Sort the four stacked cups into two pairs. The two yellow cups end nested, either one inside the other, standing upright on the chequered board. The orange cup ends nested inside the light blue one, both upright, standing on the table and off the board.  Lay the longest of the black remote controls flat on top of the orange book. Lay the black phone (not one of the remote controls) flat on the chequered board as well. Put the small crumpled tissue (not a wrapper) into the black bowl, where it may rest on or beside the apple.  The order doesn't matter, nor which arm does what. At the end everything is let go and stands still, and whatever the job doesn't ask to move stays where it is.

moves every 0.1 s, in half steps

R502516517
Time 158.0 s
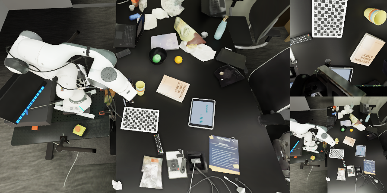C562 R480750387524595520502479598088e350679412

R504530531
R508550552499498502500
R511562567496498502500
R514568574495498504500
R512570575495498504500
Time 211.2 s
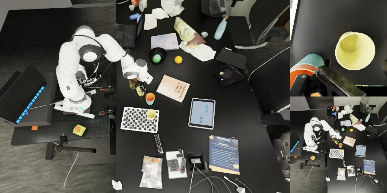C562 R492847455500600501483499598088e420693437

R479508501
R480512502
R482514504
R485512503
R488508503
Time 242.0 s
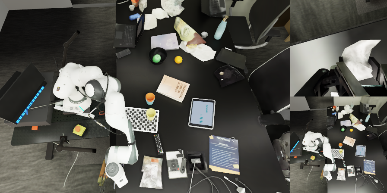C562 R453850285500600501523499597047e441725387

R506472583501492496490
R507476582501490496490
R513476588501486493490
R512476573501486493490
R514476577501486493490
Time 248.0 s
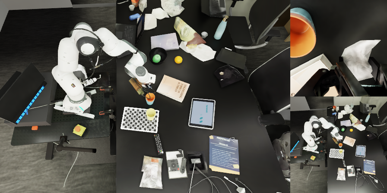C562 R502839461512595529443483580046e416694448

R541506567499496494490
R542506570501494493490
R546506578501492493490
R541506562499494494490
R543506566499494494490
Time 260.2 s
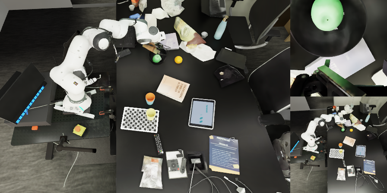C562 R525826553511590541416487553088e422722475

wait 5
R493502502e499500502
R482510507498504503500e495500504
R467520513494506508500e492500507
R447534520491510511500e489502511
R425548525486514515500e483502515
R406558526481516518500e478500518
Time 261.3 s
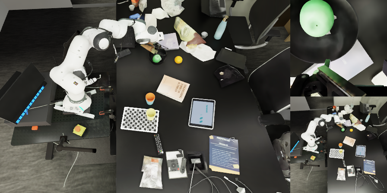C562 R519831556508592539420483557088e421723477

R391566527478520518500e474498520
R379570525475522519500e470496522
R369572522474524518500e467494523
R363572520473526515500e464494523
R360572518473526512500e463492522
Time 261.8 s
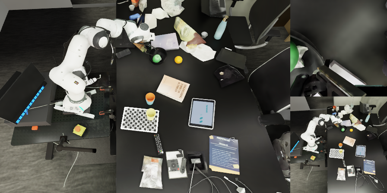C562 R500843563501596527429481568088e417725481

R357568515473526509500e461492521
R356566512472526506500e462492519
R359562509475526503500e462492519
R362556505476524502500e464490517
R369552499478522498500e465490516
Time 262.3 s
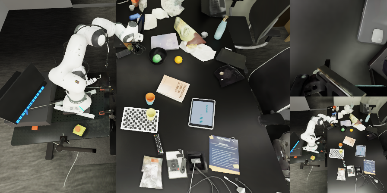C562 R471857569497599511443489581088e410726486

R378544497480520497500e467490513
R388538494482518497500e470490510
R402532492484516495500e473490509
R417526489486514495500e477488507
R436518488489510494500e482488504
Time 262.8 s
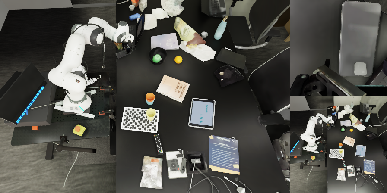C562 R453864570497600503451496587088e405727488

R454512487494508495500e487488500
R474504488496504495500e491486498
R485500486496502495500
R491498485
R491498485
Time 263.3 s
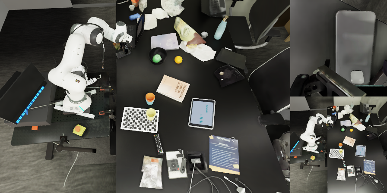C562 R448865571498600501454498589088e404727489

R491498485
R491498485
R490496487
R491494493
R492490494
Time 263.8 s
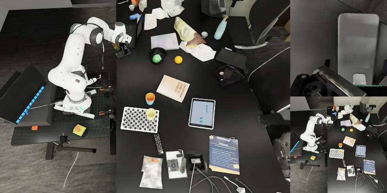C562 R448866569500600500454500589088e404726489

R495488496
R500490497
R501494498
hold
hold
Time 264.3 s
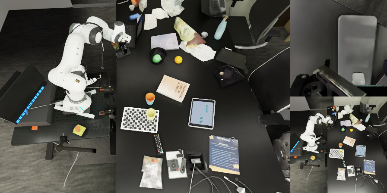C562 R447864569500600500454500589088e403724489

R501504498
R502504501
R502504501
R503504502
R503502502
R502504501
R502502501
R502502501
R500502503
R500502503
R500502503
R500502503
R498512506
R497522508
R495528509500498500500
R495534514
R497526513
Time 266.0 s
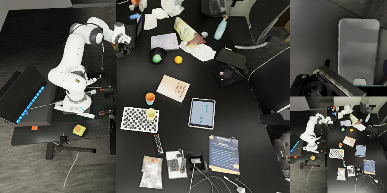C562 R446868568499600499454501589088e404726489

R502516514
R503508512
R504504511
R504502511
R504502511
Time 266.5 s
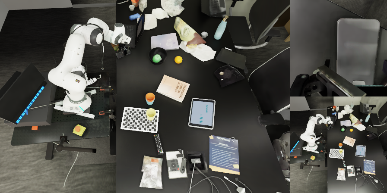C562 R446869569499600499454501589088e404728490

R504514508
R501526506
R500534503
R500536503
R500526503
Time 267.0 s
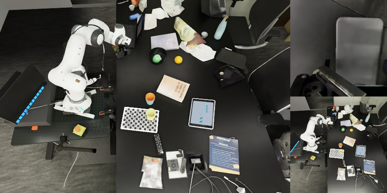C562 R446873569500600499454501589088e404731491

R502514504
R502504504
R500498503
hold
hold
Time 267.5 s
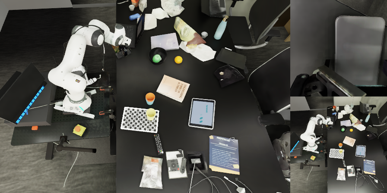C562 R446874570500600499453501588088e404732491

hold
hold
R500498500500500500460
R500498500500500500460
R500498500500500500460
R498498499500500500460
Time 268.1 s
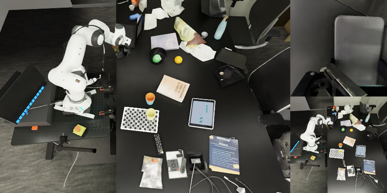C562 R446874570500600500453500588072e404732491

R498500499500500500460
R498500499500500500460
R500476497500500500460
R500454497
R500436487
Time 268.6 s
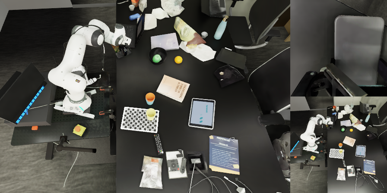C562 R446874570500600500453500588072e404732491

R501420476
R498432470
R497450468
R496468469
R495480471
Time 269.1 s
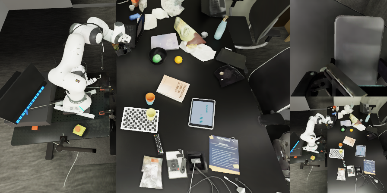C562 R447866570501600502454499589072e403726489

R497484475
R497484478
R499482482
R500484487
R499488492
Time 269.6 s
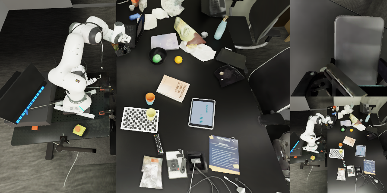C562 R447864568500600500454500589072e403724488

R500496497
hold
R502506501
R500506503
R502506504
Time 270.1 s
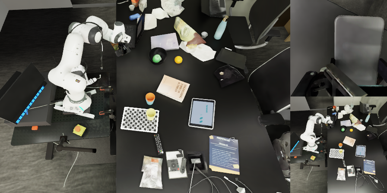C562 R446863567500600499453501589072e403722488

R502504504
R502504504
R502504504
R502504504
R502504504
R502504504
R502504504
R502504504
R504504505
R502502507
R502502507
R502500507
R502500504
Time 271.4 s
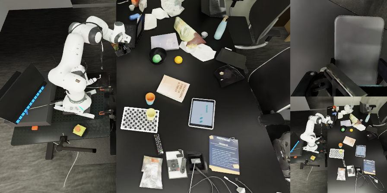C562 R446864567500600499453501588072e403723488

hold
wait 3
R504500475
R508500453
R513500424500502500490
R513496401500504500490
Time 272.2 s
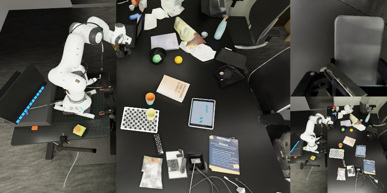C562 R449866563501600500454501589072e404722487

R510486386500506500490
R501478404
R496472404500506503490
R493472401500508503490
R496472391500510503490
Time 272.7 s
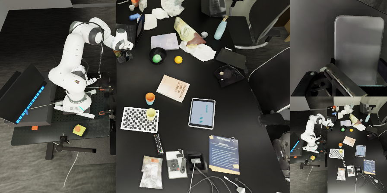C562 R453867548501600499457501590072e407717483

R494474407503510502490
R495476402503512502490
R496476401503512502490
R495476392502514504490
R494476409502512504490
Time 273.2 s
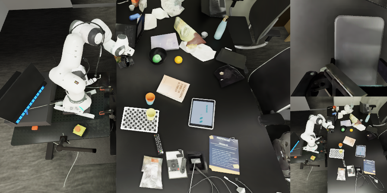C562 R455867532501600499463502593072e409712477

R494474407503512502490
R495474405503512502490
R495474395503514502490
R493476411503512502490
R495474408502512501490
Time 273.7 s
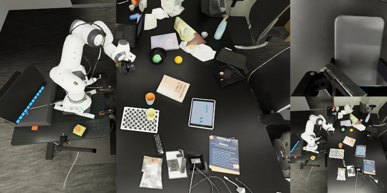C562 R458866517500600498469502595072e412707472

R497474406503512502490
R497476399504514501490
R496476414504512501490
R495476412504512501490
R493476411503512502490
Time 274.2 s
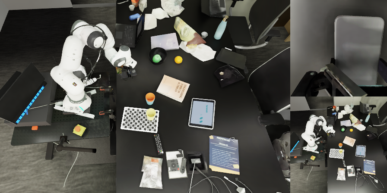C562 R461866502501600498474502597072e415704466

R494476404503514502490
R491476420503512502490
R494476417504512501490
R493476414504512501490
R495476405504514501490
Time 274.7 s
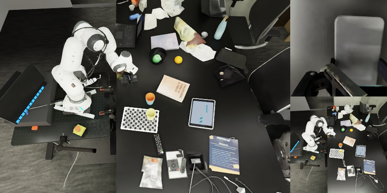C562 R463866486500600498481502598072e419702460

R493476421503512500490
R495476418503512500490
R494476417503512500490
R497476406504514501490
R494478422504512501490
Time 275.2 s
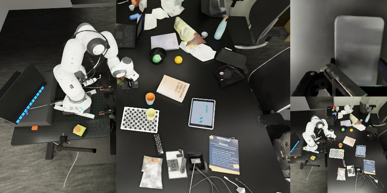C562 R466866473500600498486502599072e422701453

R495478418504512501490
R497478416503512500490
R497478409504514498490
R495478425504512498490
R494478422503512500490
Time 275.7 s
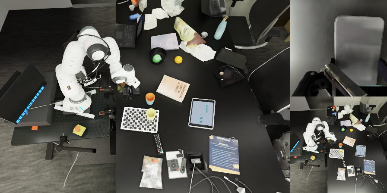C562 R468866456499600499493501600072e426700444

R495476418503512500490
R499476410503514500490
R496476426501512498490
R496478424502512497490
R497478422502512497490
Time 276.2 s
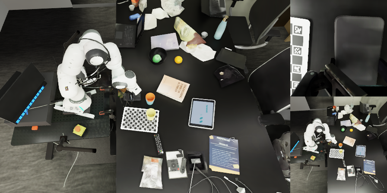C562 R471865441499600499500501600072e428699435

R497480412501512498490
R495480425503510500490
R497480422503510500490
R498480420503510500490
R502480413501512498490
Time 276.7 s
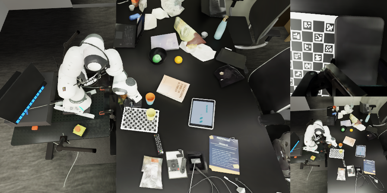C562 R473865425499600499507501600072e430699427

R501480430501510498490
R502482428501508498490
R506484424501506498490
R507484419503506500490
R506486426
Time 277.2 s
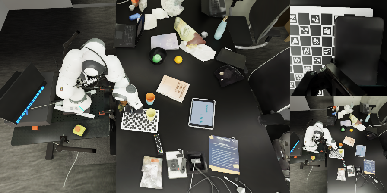C562 R475864411501600499512501599072e430699419

R501502443
R498514463
R496524479
R497530488
R499528489
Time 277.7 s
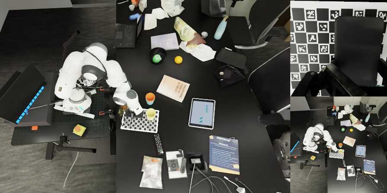C562 R476867403500600500513500599072e432701413

R500522490
R501518493
R498518496
R498518499
R497520500
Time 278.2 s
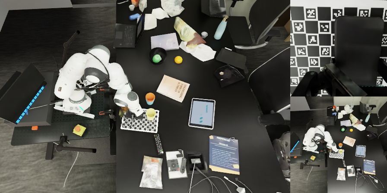C562 R476871402499600500513500599072e435704412

R498514499
R498508499
hold
hold
hold
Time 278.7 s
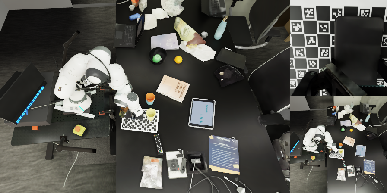C562 R476872402499600500513500599072e436705411

hold
hold
R496500499
R494500501
R494500501
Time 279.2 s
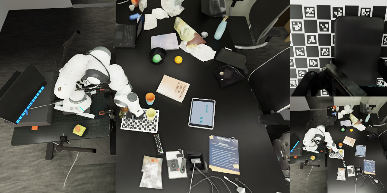C562 R476872402500600501513499599072e436706410

R494500501
R494500501
R494500501
R494500501
R494500501
R494500501
R496500502
R496500502
R496500502
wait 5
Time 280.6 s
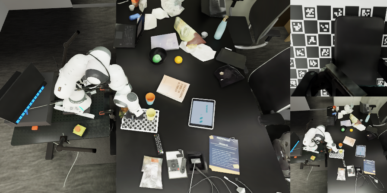C562 R476872402500600500513499599072e436706410

R497500500499502502516
R497500500499502502516
R497500500499502502516
R500498500499502502510
R506472499
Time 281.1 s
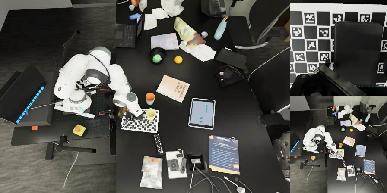C562 R474873403499600501513500599088e435705411

R501448498500502503500
R506406492499516502500
R511366486497528500500
R526350470497542498500
R534346463496550495500
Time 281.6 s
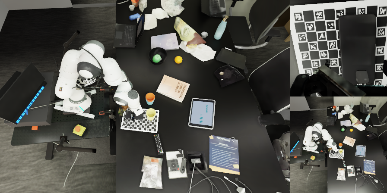C562 R476861399498600499521502598088e428697414

R542376452498552493500
R546406444499550494500
R546436444498544496500
R556462437498544496486
R567478433498542496486
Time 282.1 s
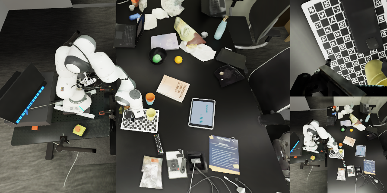C562 R483843389501600497548503588086e417688416

R571488434498540496489
R575502429498542496500
R579514424498544496500
R578520426498542499500
R580526423498542499500
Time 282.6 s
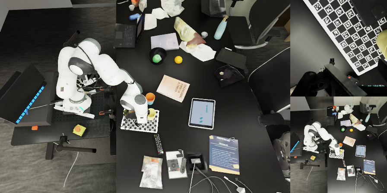C562 R494842375503600494569503572075e422692414

R581530421498542496500
R580530420498542496500
R580532420498542496500
R579532417500542497500
R577532423500540497500
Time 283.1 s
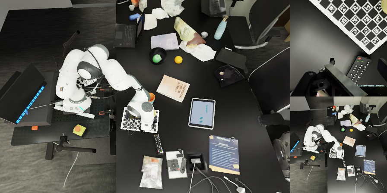C562 R504845363503600491583502556075e430699412

R578534422500542497500
R580538420500544497500
R578538426500542497500
R575548429500538497500
R569552437500532497500
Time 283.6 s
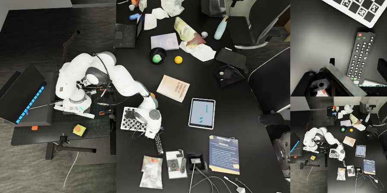C562 R514849350502599489594502535075e439710409

R562554447501526496500
R553550455501522496500
R547542463501520496500
R538536474502514497500
R532532485504510498500
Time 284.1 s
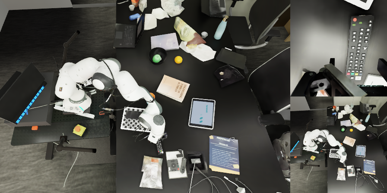C562 R520857342502599487597501523075e445720406

R526530490504508498500
R523530493504508498500
R522530494504506498500
R522528494504506498500
R521526496504506498500
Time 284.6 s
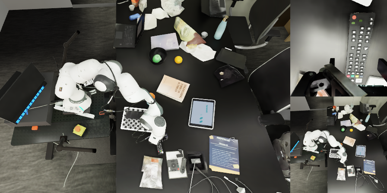C562 R521860341501599486598502522075e446724406

R520520498505506496500
R518516499505506496500
R518512499505504496500
R517508501505504496500
R517508501505504496500
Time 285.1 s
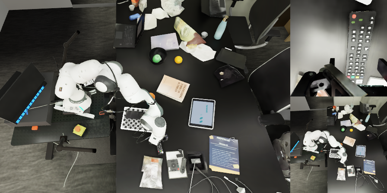C562 R521862340501599486598502521075e447726405

R517508501505504496500
R514508501
R512508501
R506506502
hold
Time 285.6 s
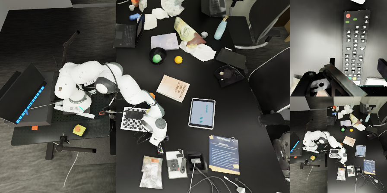C562 R523863340502599488598500519075e447727404

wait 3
R497496500
R497496500
R497496500
R497496500
R497496500
R497496500
R497496500
R497496500
R497496500
R497496500
R497496500
hold
hold
R497498500
R496500499
R496500499
R496500499
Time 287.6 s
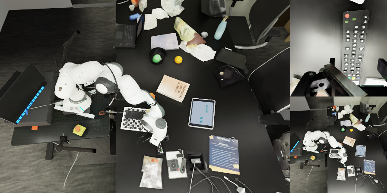C562 R524863340502599489598500520075e447727404

hold
hold
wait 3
R502516501
R503530500
R504544498
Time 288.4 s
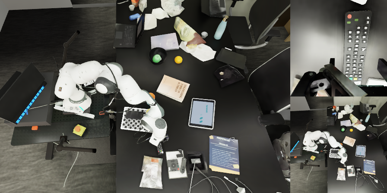C562 R523863341501599489598501520075e447727404

R508554496
R511556496
R518554493
R526540490496502495500
R527530488498502493500
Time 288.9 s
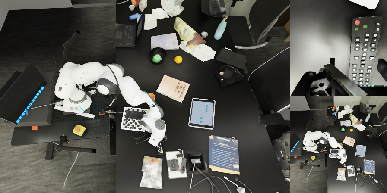C562 R520869341499599489598503520075e448730404

R529524489498502493500
R527520488498502493500
R526520490498502493500
R526520490498502493500
R520520490
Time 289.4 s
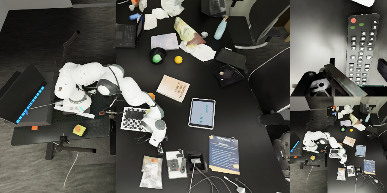C562 R522870341501599489598501520075e449732404

R513516493
R509508495498500499460
R506500499500500500460
R503496502500500500460
R500494503500500500460
